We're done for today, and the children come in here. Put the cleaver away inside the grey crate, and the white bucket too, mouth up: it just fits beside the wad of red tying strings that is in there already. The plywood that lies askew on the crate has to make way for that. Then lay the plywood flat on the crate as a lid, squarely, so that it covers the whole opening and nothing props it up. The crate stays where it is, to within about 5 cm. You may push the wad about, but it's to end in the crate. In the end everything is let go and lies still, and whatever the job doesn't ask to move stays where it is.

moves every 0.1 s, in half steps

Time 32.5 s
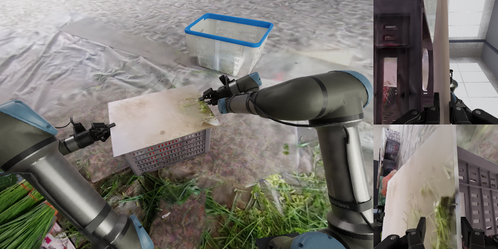C550 R511677440415553509553582520053 L399671397584500554500400500014

R519518505 L487510496
R538498513 L487520496
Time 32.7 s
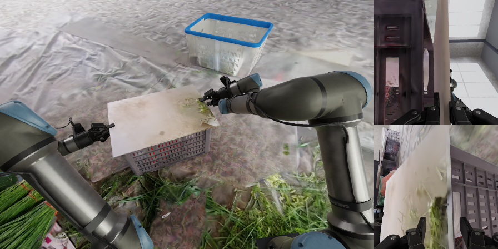C550 R514678440415553509553582520053 L398672397584500554500400500014

R549484519 L492526499
R549476519 L496528499
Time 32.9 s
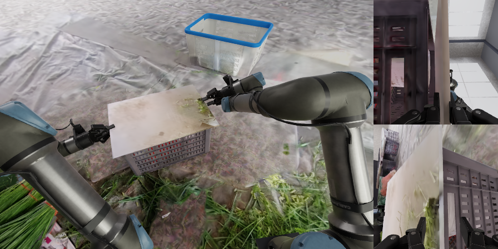C550 R518678442415553509553582520053 L398674397584500554500400500014

R540472515 L496524499
R523482508 L498516500
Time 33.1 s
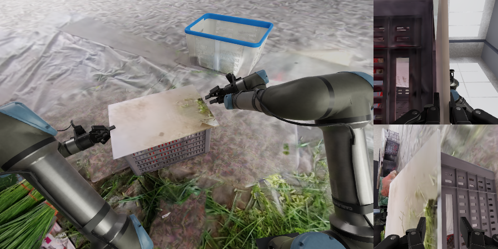C550 R521676443415553509553582520053 L398676397584500554500400500014

R510488504 L498508500
R502494500 L498504500
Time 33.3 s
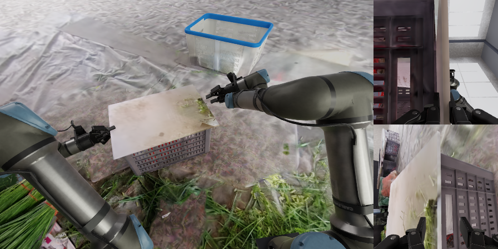C550 R522675443415553509553582520053 L398676397584500554500400500014

R500496500 L498504500
R500496500
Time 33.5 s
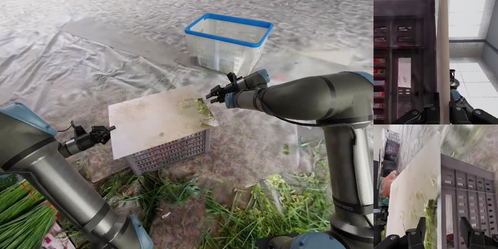C550 R522675443415553509553582520053 L397677397584500554500400500014

R500496500
R502496500
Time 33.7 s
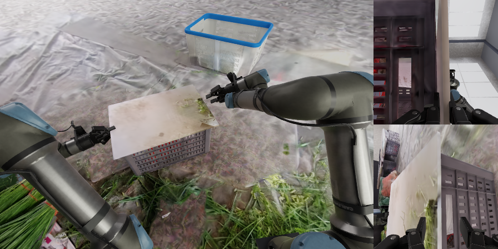C550 R522675443415553509553582520053 L397677397584500554500400500014

hold
hold
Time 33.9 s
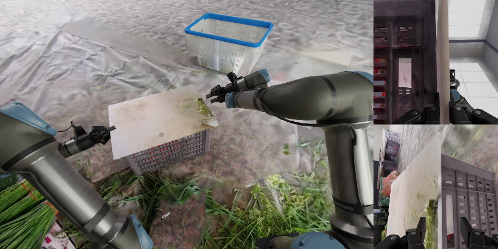C550 R522675443415553509553582520053 L397677397584500554500400500014

hold
hold
R504492501 L500500500500500500531
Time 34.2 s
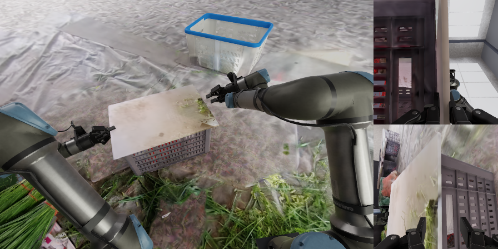C550 R522675443415553509553582520053 L397677397584500554500400500014

R506484501 L500500500500500500531
R514466500 L487500492500500500531
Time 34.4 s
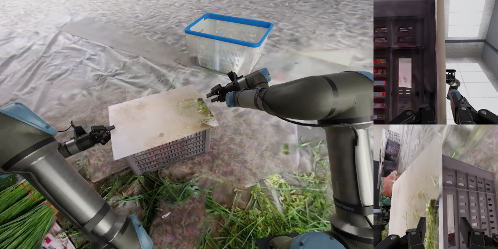C550 R523674443415553509553582520053 L397677397584500554500400500025

R518454501 L474500485500500500519
R528434501 L450500471500500500506
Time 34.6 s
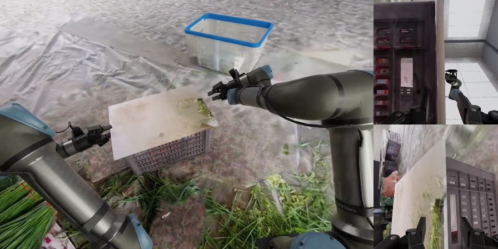C550 R525668443415553509553582520053 L394677395584500554500400500045

R530424501 L437500465
R536412502 L451484457
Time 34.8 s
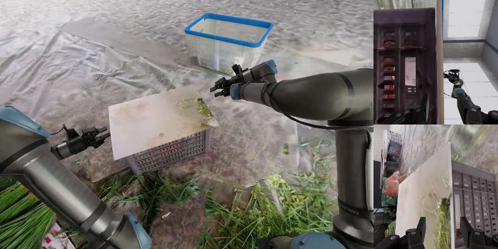C550 R528661443415553509553582520053 L388677391584500554500400500045

R538408503 L477470457
R538410503 L508438445
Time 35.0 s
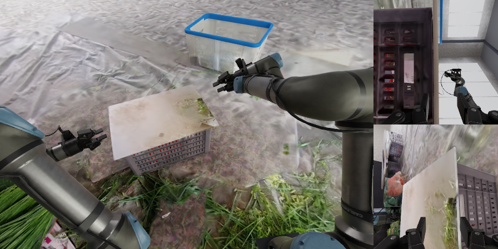C550 R531653444415553509553582520053 L387674387584500554500400500045

R536414502 L520418434
R530428503 L530398422
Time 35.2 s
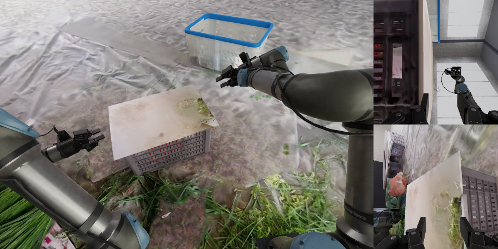C550 R534645444415553509553582520053 L389666381584500554500400500045

R526438503 L531394418
R518458501 L530400424
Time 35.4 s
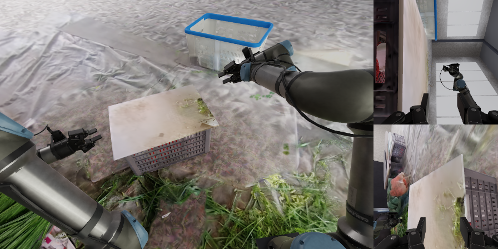C550 R537640444415553509553582520053 L391656373584500554500400500045

R512470500 L526410432
R506486501 L521436451
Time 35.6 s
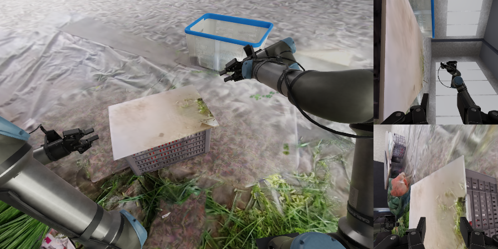C550 R538638444415553509553582520053 L393649368584500554500400500045

R502494500 L514454464
L509478483
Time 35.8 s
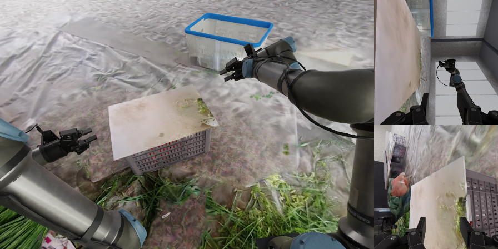C550 R538637444415553509553582520053 L394645365584500554500400500045

L503490492
hold
